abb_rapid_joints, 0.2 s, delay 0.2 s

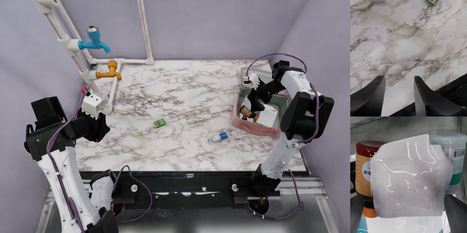R joints -15 114 92 -60 -24 -70, 395 -369 85, 21 37 -91, 84 -54 -3, 89. L joints 25 48 68 -75 39 42, 181 298 264, 66 -37 -65, -49 -87 0, 32. Camera -110 44 852, 49 -1 -87, -1 -100 0
T_ROB_R: MoveAbsJ [-15.3,114.5,91.7,-59.9,-23.7,-70.5], vmax, fine, tool0;
T_ROB_R: g_MoveTo 89.2;
T_ROB_L: MoveAbsJ [25.2,47.9,67.6,-74.6,39.2,42.5], vmax, fine, tool0;
T_ROB_L: g_MoveTo 32.2;

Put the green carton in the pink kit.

T_ROB_R: MoveAbsJ [-2.5,105.0,90.9,-60.5,-19.8,-51.7], vmax, fine, tool0;
T_ROB_L: g_MoveTo 31.1;
